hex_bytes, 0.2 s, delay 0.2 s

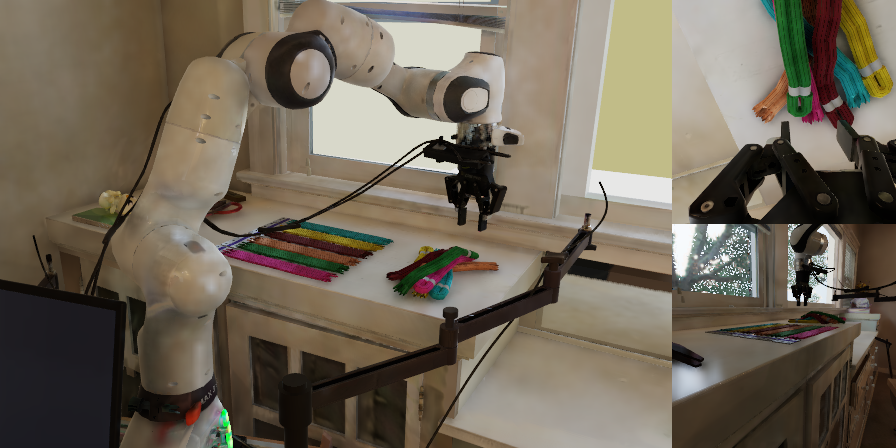R 289 422 1281, 1 100 0, -68 1 74, 49. Camera 513, 0 32 95, 100 -1 0

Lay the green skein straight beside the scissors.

7FF8017FC80080080070B
